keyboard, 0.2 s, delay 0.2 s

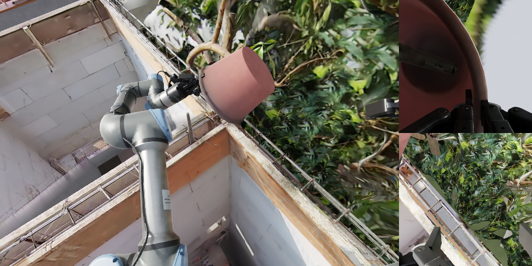R 393 447 331, 6 89 46, 100 -2 -9, 88. L -49 618 710, 84 -54 0, -54 -84 2, 9. Camera 857, -8 82 57, 99 10 0

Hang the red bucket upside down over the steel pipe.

L> f2 s1 j1 x9
